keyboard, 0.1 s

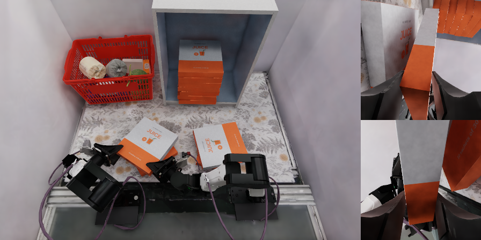R -129 858 278, -71 22 67, 13 97 -18, 40. L -282 862 363, 51 25 83, 12 -97 22, 40. Camera 962, 0 86 52, 100 0 0

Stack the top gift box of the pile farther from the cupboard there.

R> d4 r12 w12 i1 e3 j1 x40 L> d2 r10 w11 i1 l1 x40
